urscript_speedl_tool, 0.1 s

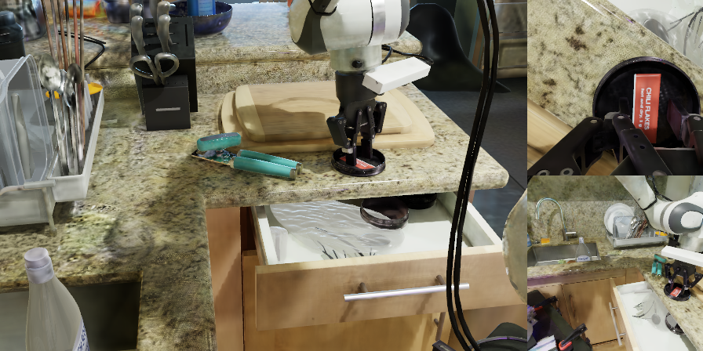R 179 482 942, 10 99 -11, -76 0 -65, 37. Camera 502, 0 49 87, 100 0 0

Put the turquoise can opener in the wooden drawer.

speedl(in_tool([0.010, -0.003, -0.082, 0.00, 0.00, 0.00]), a=5)
rq_move(140)
